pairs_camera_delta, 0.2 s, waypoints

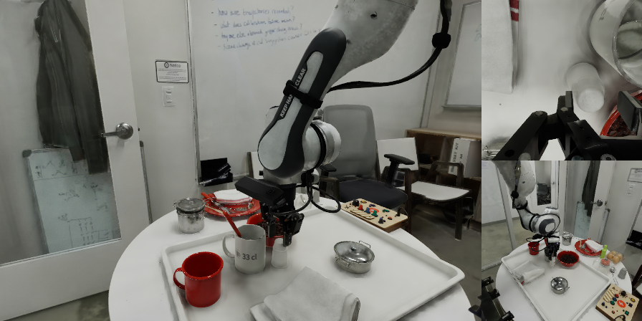R 102 204 662, 1 96 27, -61 -20 77, 46. Camera 446, -1 -97 -25

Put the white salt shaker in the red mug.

position x=+0 y=+9 z=+4 rotation rx=-0.3 ry=-0.6 rz=+0.5 grip=+1
